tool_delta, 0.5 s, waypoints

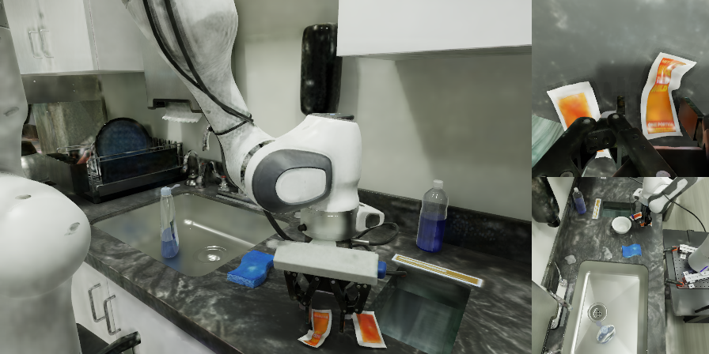R 95 398 473, 0 100 -1, -94 1 34, 54. Camera 422, 0 28 96, 100 1 0

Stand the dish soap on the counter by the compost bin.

R487556418499499535514
